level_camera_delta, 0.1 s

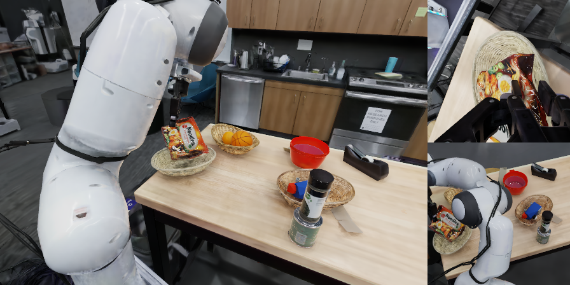R -145 350 750, -13 84 -53, -8 53 85, 28. Camera 497, 1 49 87, 100 -2 0

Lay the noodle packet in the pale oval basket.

R493494502499502499473
